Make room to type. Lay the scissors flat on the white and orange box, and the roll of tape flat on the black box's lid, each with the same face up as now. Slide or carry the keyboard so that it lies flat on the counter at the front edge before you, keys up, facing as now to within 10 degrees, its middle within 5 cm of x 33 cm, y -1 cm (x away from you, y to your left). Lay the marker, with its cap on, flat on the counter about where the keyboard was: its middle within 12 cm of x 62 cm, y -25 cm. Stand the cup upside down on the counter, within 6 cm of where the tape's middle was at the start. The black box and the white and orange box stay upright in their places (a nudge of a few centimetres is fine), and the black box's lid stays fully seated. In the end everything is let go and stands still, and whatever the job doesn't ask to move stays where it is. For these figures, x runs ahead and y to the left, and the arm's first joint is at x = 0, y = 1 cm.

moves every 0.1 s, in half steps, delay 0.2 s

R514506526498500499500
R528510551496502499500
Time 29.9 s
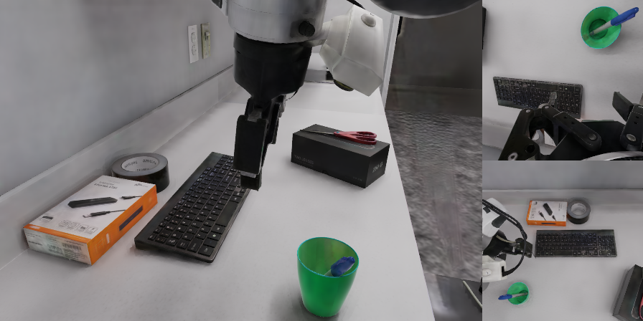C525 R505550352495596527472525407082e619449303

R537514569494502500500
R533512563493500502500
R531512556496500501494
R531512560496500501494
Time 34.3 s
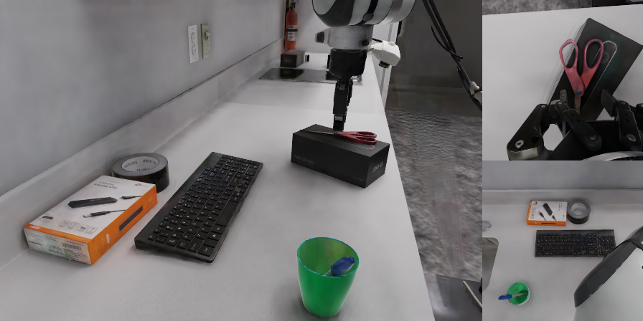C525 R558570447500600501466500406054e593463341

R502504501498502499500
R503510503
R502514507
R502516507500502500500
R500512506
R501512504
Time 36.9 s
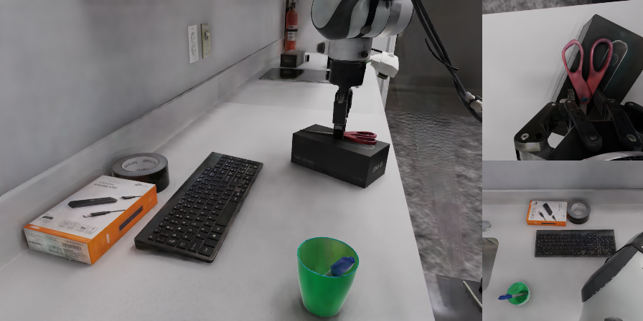C525 R558576448500600500464500407029e592464343

R500502500500500500471
R500502500500500500471
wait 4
R500490500
R500478500
R500454500
R500436500
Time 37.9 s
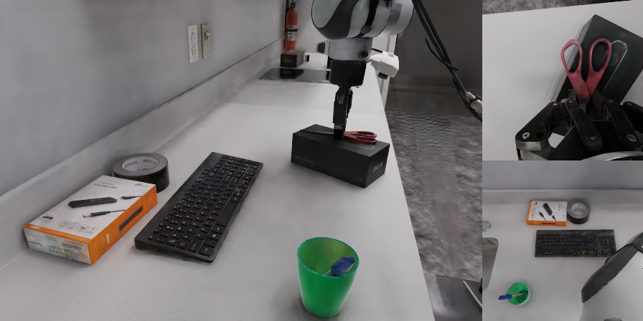C525 R558575448500600500464500407029e593464342

R503456499
R503486499
R501504503
R499498504
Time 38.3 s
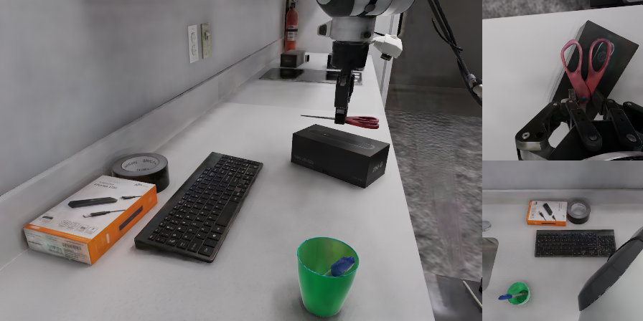C525 R558567448499600500464499407029e594462340

R499492502
hold
hold
hold
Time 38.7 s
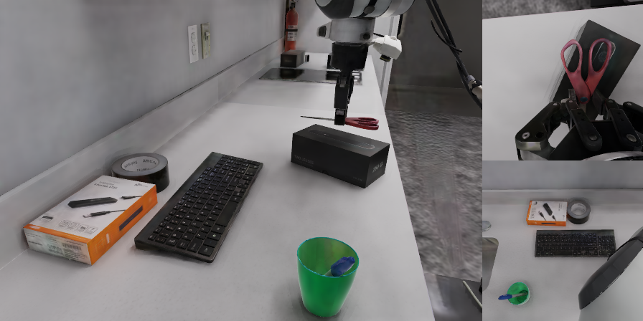C525 R558567448499600500464500407029e594462340

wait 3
R473502486500510500490
R448504473500518500490
R430506464500520500490
R435506468501520498490
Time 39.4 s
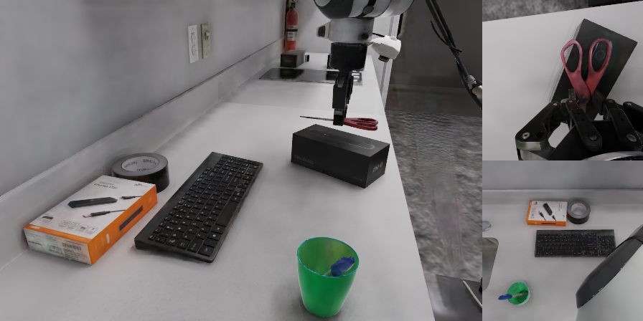C525 R553568445500600500458499409029e593462340

R443504471500520500490
R438504471500520500490
R437506469500520500490
R438506471500520500490
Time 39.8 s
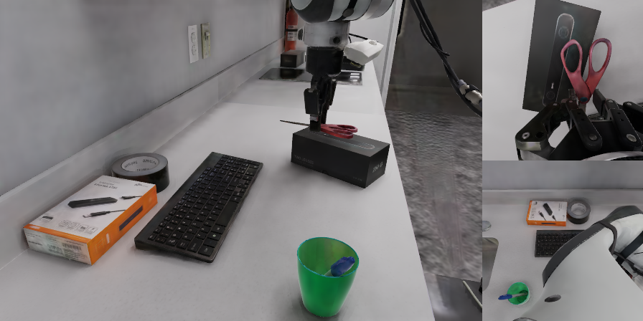C525 R540568438500600500445500417029e590462337

R437506473500520500490
R437506473500520500490
R436506471500520500490
R434506470500520500490
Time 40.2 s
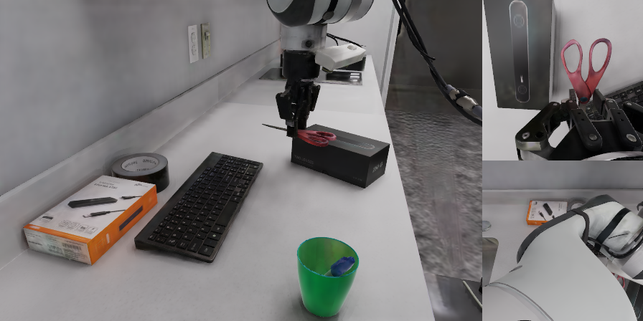C525 R527569432500600500433500426029e586463335

R436506471500520500490
R436506471500522500490
R436506471500522500490
R434506470500520500490
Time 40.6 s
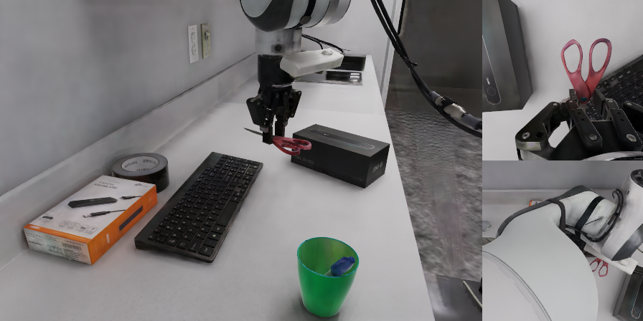C525 R514570425500600500422500437029e582464334

R436506471498520499490
R436506471498520499490
R436504471500520500490
R437506469500520500490
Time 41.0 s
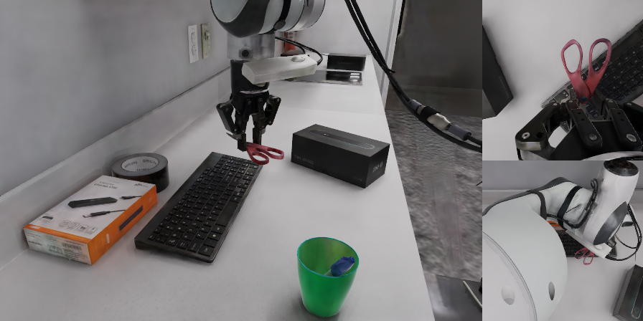C525 R503571419500600500415500448029e578466333

R437506469500520500490
R434506470498520499490
R434506470498520499490
R434506470498522499490
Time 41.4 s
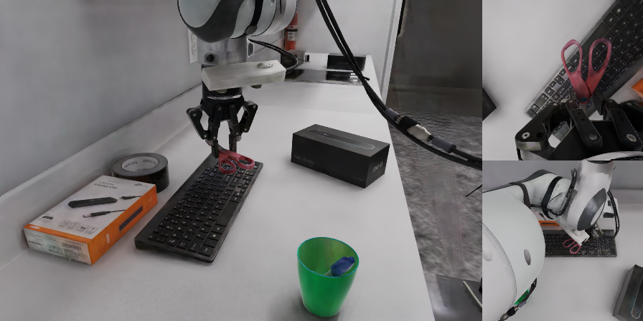C525 R490572412500600500408500461029e572470331

R436506471500522500490
R434506470500520500490
R434506470500520500490
R434506470498520499490
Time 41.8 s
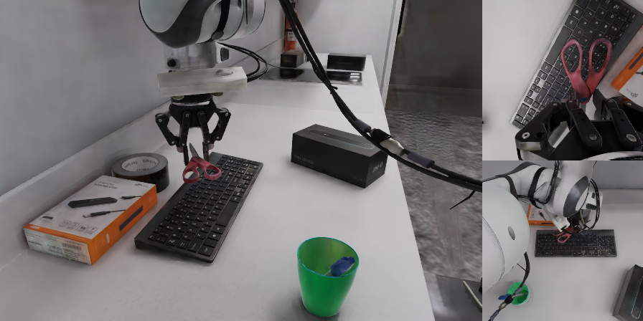C525 R477573405501600500403501476029e566475331

R436506471498520499490
R437506469498520499490
R435506468500520500490
R435506468500520500490
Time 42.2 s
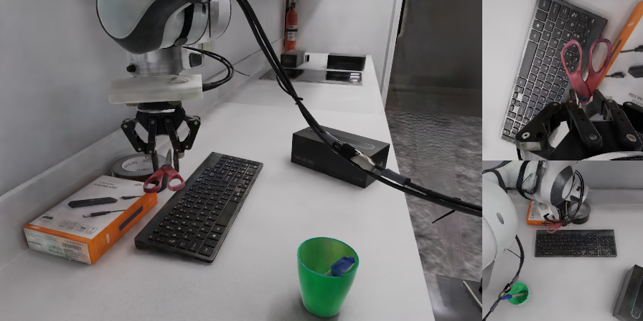C525 R462574398501600500400501493029e558482330

R434506470500520500490
R436506471497520501490
R438506471497520501490
R446506474498518499490
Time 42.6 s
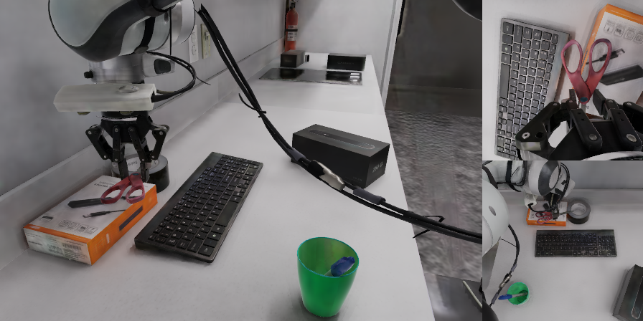C525 R449575391500600501400500508029e552491329

R457504482498512499490
R471514487498508499490
R483520494497506501490
R485524495500504500490
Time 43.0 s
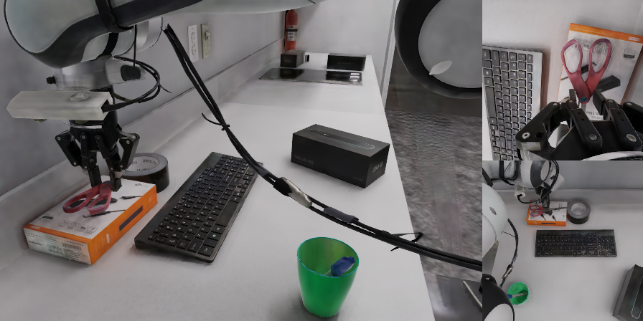C525 R441577386501600500402501518029e547501330

R485518495499504502490
R489512496
R496512499
R497514501
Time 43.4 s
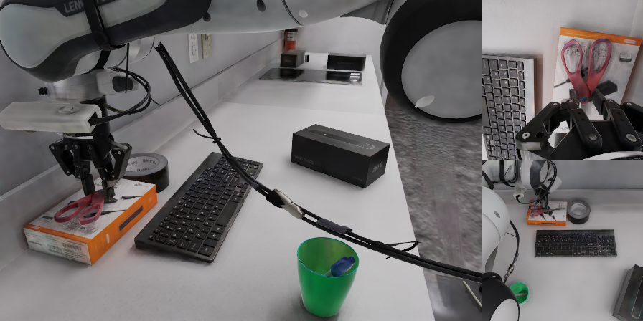C525 R438580385501600500402501520029e546505331

R497520501
R498520499
R498512499
R498506499
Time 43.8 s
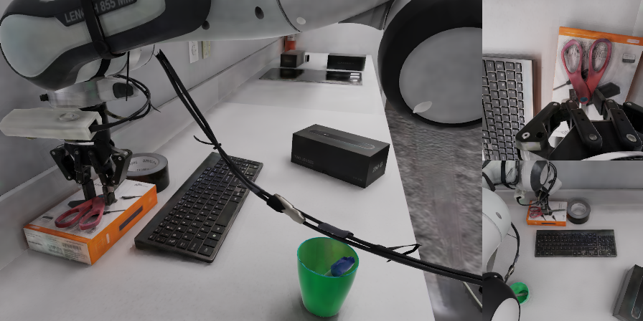C525 R438583385501600500402501521029e545506331

hold
hold
hold
hold
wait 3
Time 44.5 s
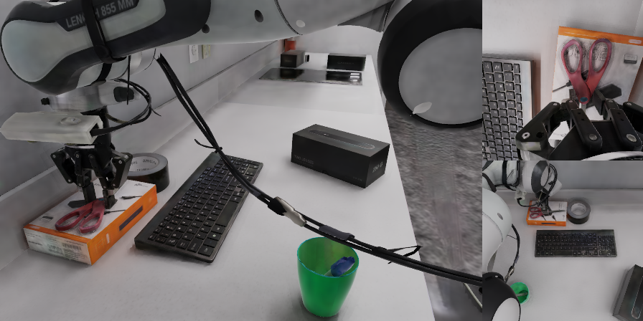C525 R438584385500600500402500521029e545506331

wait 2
R500500500500500500517
R500500500500500500517
R500500500500500500517
R500500500500500500509
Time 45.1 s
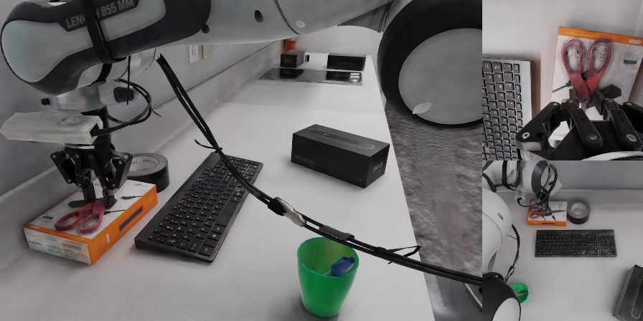C525 R438584385500600500402500521032e545507331

hold
hold
hold
hold
